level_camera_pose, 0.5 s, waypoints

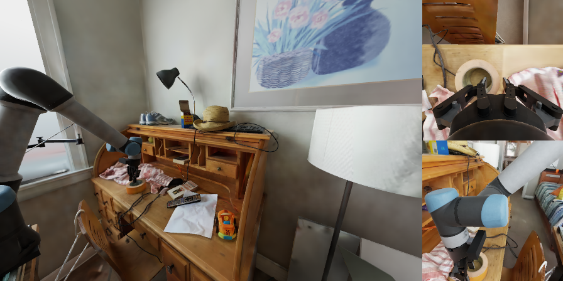R -556 449 765, -11 98 -17, -86 -1 51, 40. Camera 509, 0 21 98, 100 0 0
R361612441489598483414499551040

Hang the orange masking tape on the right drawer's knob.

R360617441489598482414499550040
